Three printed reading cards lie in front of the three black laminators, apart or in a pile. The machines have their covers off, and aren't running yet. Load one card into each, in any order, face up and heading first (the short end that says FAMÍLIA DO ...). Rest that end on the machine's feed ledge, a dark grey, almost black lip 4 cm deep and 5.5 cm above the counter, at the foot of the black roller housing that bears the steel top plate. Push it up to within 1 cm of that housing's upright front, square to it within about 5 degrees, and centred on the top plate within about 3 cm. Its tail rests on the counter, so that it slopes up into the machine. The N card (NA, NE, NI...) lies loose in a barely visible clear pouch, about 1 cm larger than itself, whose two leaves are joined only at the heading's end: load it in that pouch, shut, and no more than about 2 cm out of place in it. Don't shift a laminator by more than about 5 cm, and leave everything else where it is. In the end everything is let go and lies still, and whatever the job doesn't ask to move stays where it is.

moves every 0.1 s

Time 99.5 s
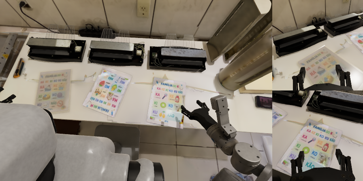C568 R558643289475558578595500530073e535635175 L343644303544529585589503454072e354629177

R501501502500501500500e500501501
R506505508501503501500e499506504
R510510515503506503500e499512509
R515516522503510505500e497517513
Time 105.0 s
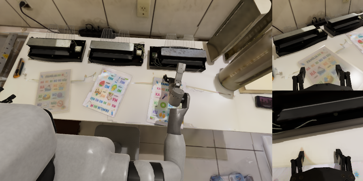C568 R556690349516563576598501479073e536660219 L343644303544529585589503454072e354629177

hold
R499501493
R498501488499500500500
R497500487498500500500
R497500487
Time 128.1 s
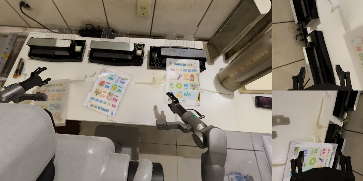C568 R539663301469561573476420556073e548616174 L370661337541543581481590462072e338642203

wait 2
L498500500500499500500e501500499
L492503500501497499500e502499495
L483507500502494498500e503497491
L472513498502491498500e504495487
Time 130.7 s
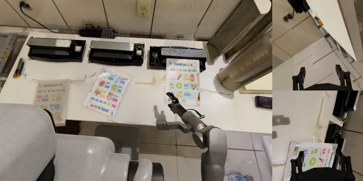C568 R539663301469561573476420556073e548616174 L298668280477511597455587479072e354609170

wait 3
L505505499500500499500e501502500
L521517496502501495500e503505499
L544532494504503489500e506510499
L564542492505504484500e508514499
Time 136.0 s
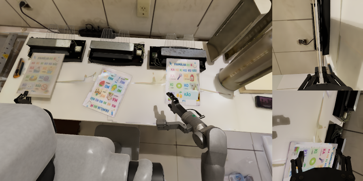C568 R539663301469561573476420556073e548616174 L338673317506501600502600499008e333618190

L491502529e478499531
L498501512e491499514
L500502503
hold
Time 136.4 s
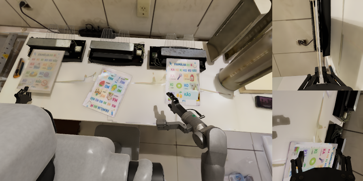C568 R539663301469561573476420556073e548616174 L337673322506501600501600499008e328618197

hold
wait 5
L500501505492500501540
L501502510483500502540
L503500513482501502540
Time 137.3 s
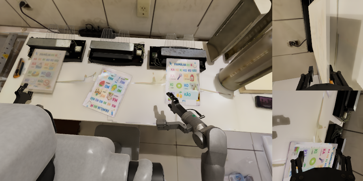C568 R539663301469561573476420556073e548616174 L336675325506517598499599483042e327614197

L504501513483501502538e501494496
L503500508489501501525e506506492
L501497508490500501512
L500504510484500501500
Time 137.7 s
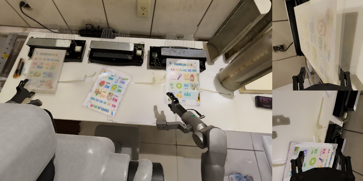C568 R539663301469561573476420556073e548616174 L337677328506538592498592462072e327612197

L502504511482501502500e495503510
L502504509482501502500e495507512
L501504509484500501500
L501507508484501502500
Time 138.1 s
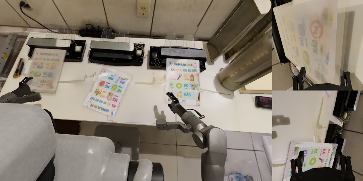C568 R539663301469561573476420556073e548616174 L337682331505562578497578438072e324613202

L501505505490501502500
L499499497e503507497
L499499488e509510484
L499500485
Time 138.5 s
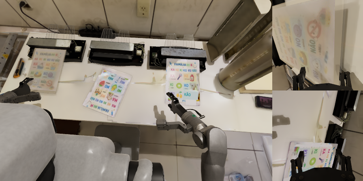C568 R539663301469561573476420556073e548616174 L337682329505566575495575434072e324614203

L500500491
L499501490
L499500487e511508484
L499500484e514510480
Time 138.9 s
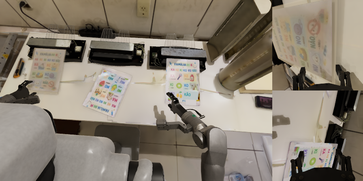C568 R539663301469561573476420556073e548616174 L337682324505567574495575434072e327615198

L499499487
L499491490
L499484491
L510476492499502500500e511506486
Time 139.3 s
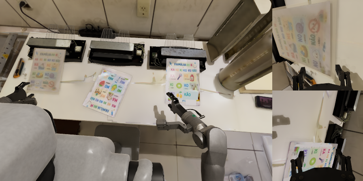C568 R539663301469561573476420556073e548616174 L337678320505567574495574433072e331616192

L520472493499505500500e511508488
L521471497501505500500
L517477497501504500500
L509488498
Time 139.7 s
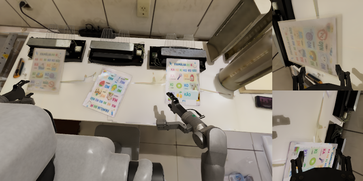C568 R539663301469561573476420556073e548616174 L345669319510567574491574434072e334618189

L502497499e503504498
Le503504498
hold
hold
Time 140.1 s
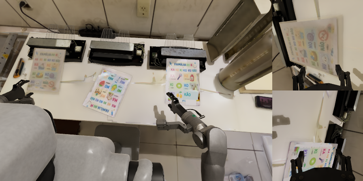C568 R539663301469561573476420556073e548616174 L345668319510567574491574434072e334619189

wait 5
L501500500e501501500
L505503500500500499500e501504500
L511505502500501497500e502509502
L517508504500502495500e502514504
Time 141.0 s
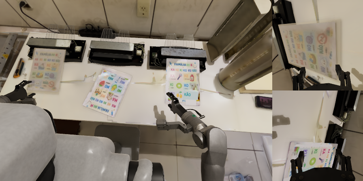C568 R539663301469561573476420556073e548616174 L348670319513567573492574433072e335621189

L522511505500503493500e503518506
L528513506500504492500e504521508
L535513508500505491500e504524511
L543513510500506490500e505527514
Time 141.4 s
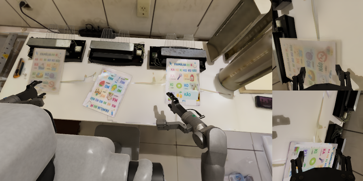C568 R539663301469561573476420556073e548616174 L361675321525565572496575434072e336630193

L550512511500508489500e506530517
L558509511500510489500e507531521
L564506512501511489500e508531525
L571501511502513489500e508531528
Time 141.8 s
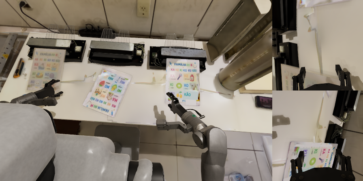C568 R539663301469561573476420556073e548616174 L385679325545559566498575434072e339642202

L576498509502516490500e509530533
L580493506502518491500e509529537
L583489502503519492500e510526540
L584486497504521494500e510523543
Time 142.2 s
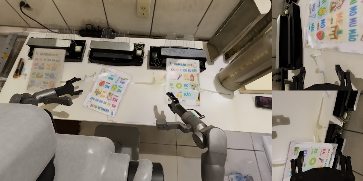C568 R539663301469561573476420556073e548616174 L418677326568551553490578438072e343653216

L583485491504522496500e510519546
L580483486505522497500e511515547
L576484480506523499500e511511548
L570486475507524501500e511507549
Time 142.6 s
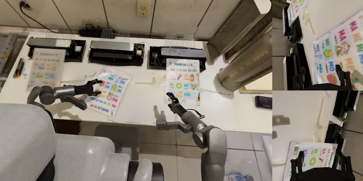C568 R539663301469561573476420556073e548616174 L450671319583546532474582449072e347658235

L563489471508524503500e511502549
L555494469508523505500e510498548
L546498468508522507500e510495546
L538502468509520508500e510492543
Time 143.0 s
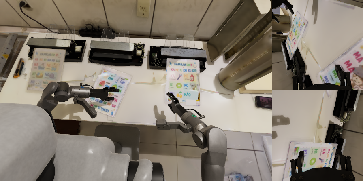C568 R539663301469561573476420556073e548616174 L472669306586550509454584470072e352658253

L530506470509519509500e509489540
L522511472508518510500e508487537
L515513477508515510500e507486533
L510514480508513509500e506486528
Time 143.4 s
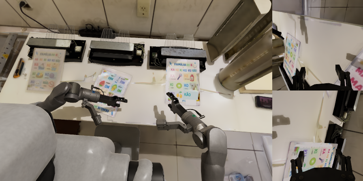C568 R539663301469561573476420556073e548616174 L480674294579561496439579493072e355653267

L505514484507512508500e505486524
L502513488506510508500e504487520
L500511492505507507500e504489516
L500508495504505504500e502492511
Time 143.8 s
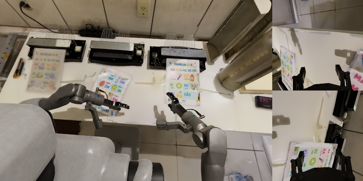C568 R539663301469561573476420556073e548616174 L481678289572569491431572507072e356649275

L499506498503503503500e501495506
L499502500e501498503
hold
hold
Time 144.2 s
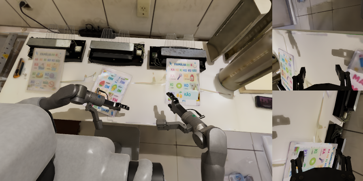C568 R539663301469561573476420556073e548616174 L481679289570571491430571510072e357648276

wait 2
R500500501500501501500e500501500
R500501502500502502500e500504501
R499504504500502504500e499509502
R499506508501503506500e498515504
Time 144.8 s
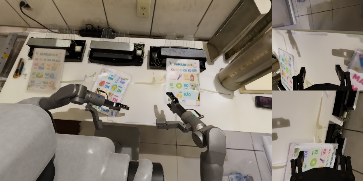C568 R539664302468559574480420556073e548618175 L481679289570571491430571510072e357648276

R498508511502504508500e497519506
R495510514502504510500e496523508
R492512517502504511500e496527511
R488514521503504513500e495531514
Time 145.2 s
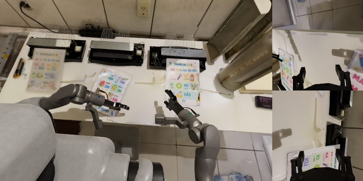C568 R536668307464553577495416555073e546628178 L481679289570571491430571510072e357648276

R482515525503503514500e494533518
R475515529502502515500e494535523
R467514532502501516500e493536528
R459513535502499516500e493536533
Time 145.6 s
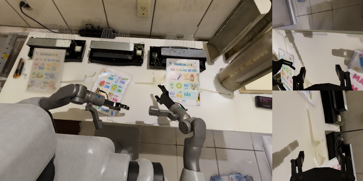C568 R525675319456542579514416553073e543641188 L481679289570571491430571510072e357648276

R451510538501496516500e493535538
R442507541501494515500e493533544
R434503542501492514500e492530549
R427499540501490512500e492526553
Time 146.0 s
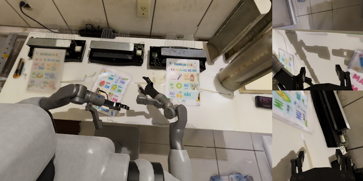C568 R501679334441531575526420554073e540654205 L481679289570571491430571510072e357648276

R421494538500488510500e492521556
R416491534500486508500e492516560
R414488529501484505500e491510562
R415488523501484501500e491504563
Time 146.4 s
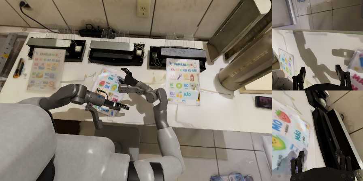C568 R467676346425526561522423560073e537659229 L481679289570571491430571510072e357648276

R418488518501484498500e491497563
R422490512502483495500e491491563
R429493509503483492500e491485561
R438496506503485489500e491480558
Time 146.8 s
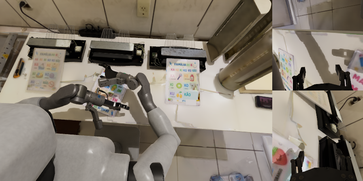C568 R436674350415531543502421561073e533655253 L481679289570571491430571510072e357648276

R449500506504487487500e491475554
R459504506505488485500e491471550
R470507508506490483500e491468546
R480508511506491482500e492466541
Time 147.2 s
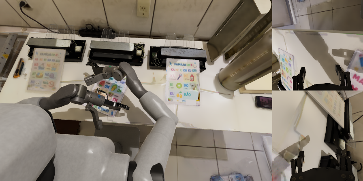C568 R421676352418547532475420554073e529644272 L481679289570571491430571510072e357648276

R490508514507493482500e492465536
R498507518507495483500e493466531
R504506519507497484500e493467526
R509505521507498485500e494469521
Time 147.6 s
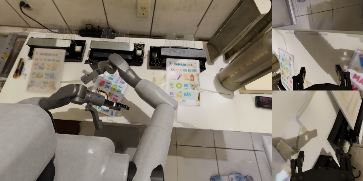C568 R420680359429562532453424544073e526631284 L481679289570571491430571510072e357648276

R511502521507498487500e495472517
R512500520506500489500e495476514
R511499517505500491500e496480510
R509499513504500493500e497485507
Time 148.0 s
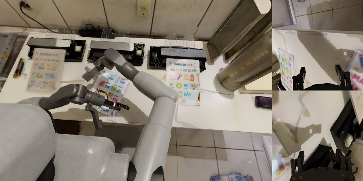C568 R425680366438570536442428538073e525623289 L481679289570571491430571510072e357648276

R506499508502500496500e498491504
R503499503e499496502
hold
hold
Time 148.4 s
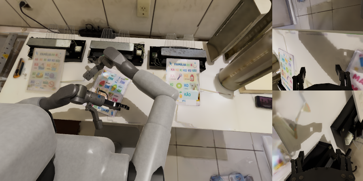C568 R425680367439571537440429537073e524621290 L481679289570571491430571510072e357648276

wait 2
R500504501 L500504500
R500508501 L500508500
R500510500 L500511499
R500511499 L500512498
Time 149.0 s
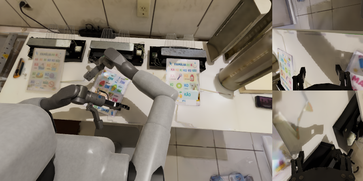C568 R426683367440571537440429537073e524621290 L481682289570571492430571510072e356648276

R505507497 L494508501
R511503495 L488504503
R510501497 L490502503
R509501499 L495501498
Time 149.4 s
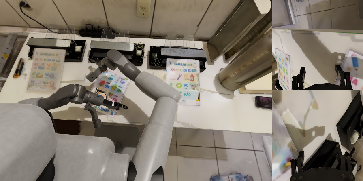C568 R429684366440571537440429537073e527622288 L478683290570571491430570510072e354647274

R511501499500498500500 L497501493
R516501500 L497501492499501500500
R517500501500498500500 L496501492
R511500501 L497502494
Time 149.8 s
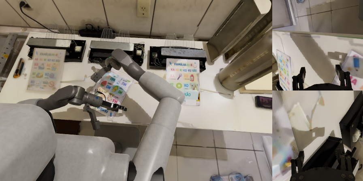C568 R434684366438571535439429535073e530621287 L477683288570571490430571510072e353647274

R511500501501499500500 L497502494
R514500500501498500500 L496502493500501500500
R516500499 L495502492
R516501499500498499500 L495502492
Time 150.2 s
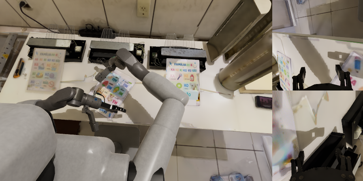C568 R439684366437570534438429533072e533620286 L476683286570571490430571511072e351647272

R515501498 L495502492500501500500
R516501500500498500500 L495502492
R511501500 L496502494
R512501500500499499500 L496502494
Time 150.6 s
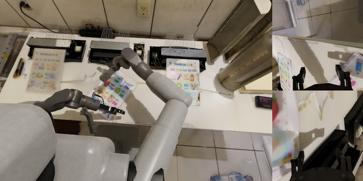C568 R444684365436570532437429532072e536620284 L474683283570570489431571511072e350647271

R513501498500498499500 L495502494500501500500
R516501498 L495502493
R516501497500498500500 L495502493
R510501498 L496502494
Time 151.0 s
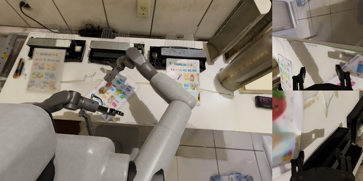C568 R449684364436571530436429530072e539619283 L473683281570570489431571512072e348646270

R510501499500498500500 L493502496499501500500
R513500499500497500500 L489502497499502500500
R517501500500498499500 L486502498
R517501500501498499500 L486501498
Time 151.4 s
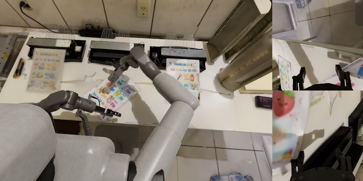C568 R454684363435571527435429527072e541618282 L469683280570570487431571513072e344644268

R513501500 L490501497500501501500
R513501500500498500500 L491501498
R513500498500497500500 L489500499
R517501498500497500500 L487500499500501500500
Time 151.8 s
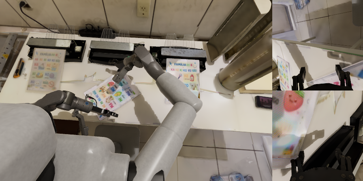C568 R459684362433570524434429524072e543617281 L465683280569571487431571514072e341642267

R511501499 L492501498
R511501499 L492501499
R512500496500498500500 L490500499
R514501494500497499500 L488501499500501500500
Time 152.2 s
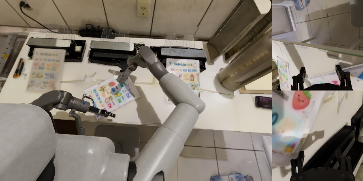C568 R463684361433571522433429523072e545617279 L461683280569571486431571515072e338640265

R510501497 L492501499
R509500496500498500500 L492501500
R510499493500497500500 L490500500500501500500
R514500494500498500500 L488501500
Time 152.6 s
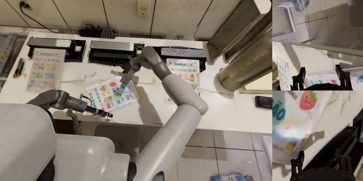C568 R468684359432571520432429521072e547616278 L458683280569571485431571516072e335637263

R514500493501497500500 L489500501500501500500
R513501492501497500500 L489500500
R512501491500497500500 L489501501
R511501490 L489501501499501500500
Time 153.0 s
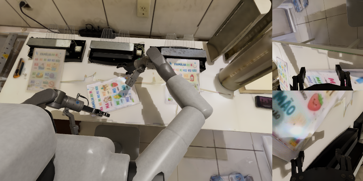C568 R473683356431571518432429517072e550615275 L453683280569571484431571516072e332634261

R511501490500498500500 L490501502
R509502492 L492501503
R508501492499498500500 L492500503500501500500
R509501489499497500500 L490500503
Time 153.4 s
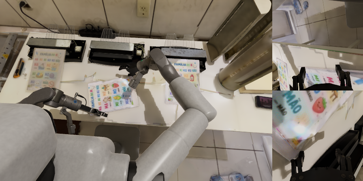C568 R477684352431571515431429516072e553615273 L450683281569570483432571517072e330632260

R510501489500497500500 L489501504
R508501491 L491501503
R507501490500498500500 L492501503500501500500
R508500488500497500500 L491501503
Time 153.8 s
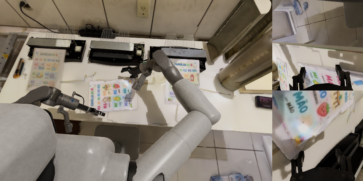C568 R480684348431571513430429513072e555614271 L447683282569570482432571518072e329630259

R509500487500497500500 L490501505
R508500488500497500500e507492494 L490501505
R508500488e507491494 L490501505501501501500
R507500490500498500500 L492501504
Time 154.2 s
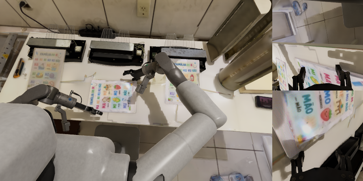C568 R483684344430571510430429511072e558612268 L444683283568571481432571519072e327628258

R507500490500498500500 L493501504
R506500488500497500500 L492501504
R507500486 L491501505500501500500
R505500488500498500500 L491501505
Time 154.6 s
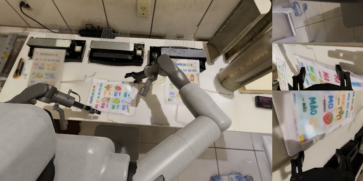C568 R486684339430571508430429508072e560611265 L441683284568570481432571520072e326627257

R505500488500497500500 L492501506
R504500487 L492501505
R504500488500498500500e505491494 L493501505500501500500
R503500489e504491496 L493501505
